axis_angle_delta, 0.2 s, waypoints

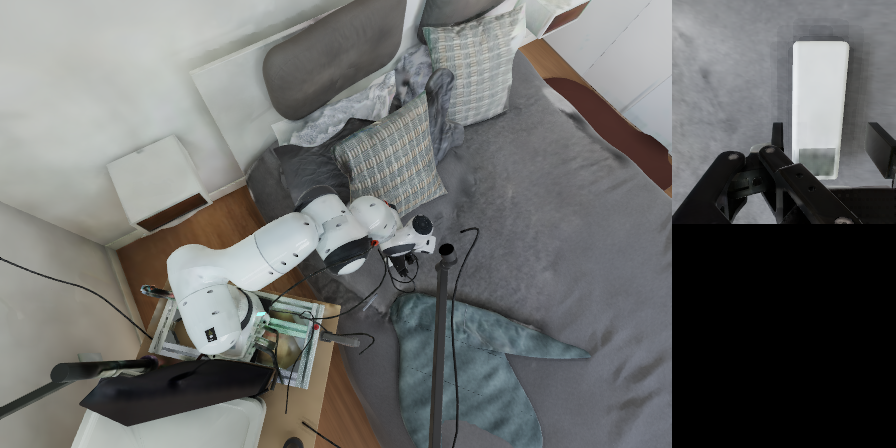R 364 -504 50, 0 1 -100, 74 67 1, 62. Camera -40 -313 1373, 34 7 -94, 20 -98 0

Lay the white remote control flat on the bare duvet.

position: -0.1 1.5 5.6; rotation: 0.42 0.86 0.29 0.2; gripper: 6.2
